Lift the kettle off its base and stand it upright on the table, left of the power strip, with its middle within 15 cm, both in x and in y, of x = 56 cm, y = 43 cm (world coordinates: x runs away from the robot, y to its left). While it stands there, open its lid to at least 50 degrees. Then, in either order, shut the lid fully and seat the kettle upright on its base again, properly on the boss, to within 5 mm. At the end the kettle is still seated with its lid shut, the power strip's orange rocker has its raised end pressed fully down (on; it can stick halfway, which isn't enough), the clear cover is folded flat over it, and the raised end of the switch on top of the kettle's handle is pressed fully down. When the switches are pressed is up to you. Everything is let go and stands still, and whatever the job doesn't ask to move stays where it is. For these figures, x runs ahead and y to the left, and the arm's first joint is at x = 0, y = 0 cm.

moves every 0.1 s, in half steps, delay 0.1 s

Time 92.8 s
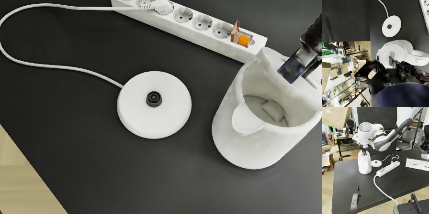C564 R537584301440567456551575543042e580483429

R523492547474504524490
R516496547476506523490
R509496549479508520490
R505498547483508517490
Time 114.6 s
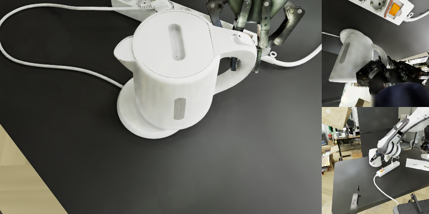C564 R526608318491578439599498483029e557491438

R459484480495518507490
R475484482496510505490
R483480483494506504490
R485478483494504504490
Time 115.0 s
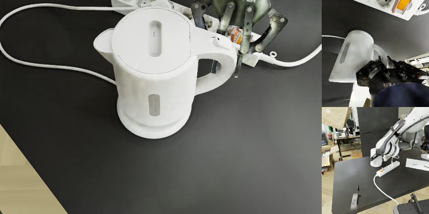C564 R522609317487578439597498477029e559491435

R487480484494504504490
R486480486494504504490
R489482485496502505490
R494486489
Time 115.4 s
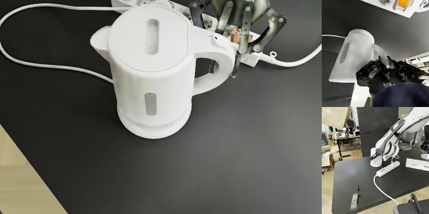C564 R521607316485577438597499475029e559491434

R498492493
hold
hold
R498502506
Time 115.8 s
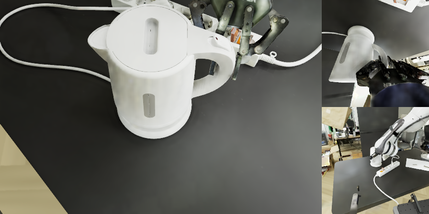C564 R521606315485577438597499475029e560491434

R498500506
R499500504
hold
hold
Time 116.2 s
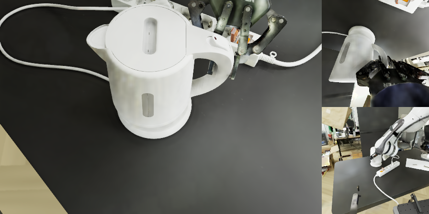C564 R520607315484577438597500476029e560491434

hold
R503500503
R505500504503500499490
R505504504
R505506504
R505508504
R503510503
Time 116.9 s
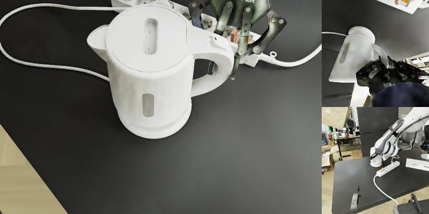C564 R521607315484577438597500476029e560492434

R503512503
R504514501
R504518501
R504520501
R504522501
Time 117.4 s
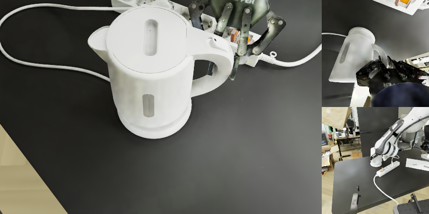C564 R521608316485577439597500476029e560492433

R503522499
R501522498
R499520497
R500516496
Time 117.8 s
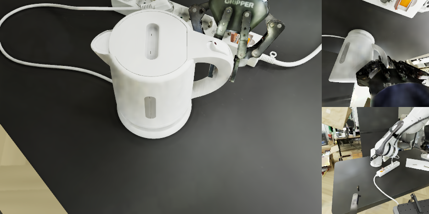C564 R521611316485578439597500476029e559493433

R498512495
R498508495
R498506493
R498506493
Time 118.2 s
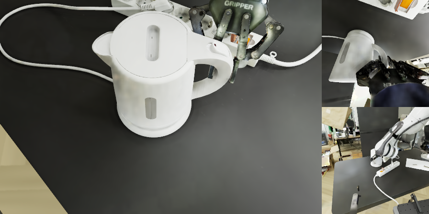C564 R521612316485578439597500476029e559494432

R498506493
R498504493
R498504495
R500502496
hold
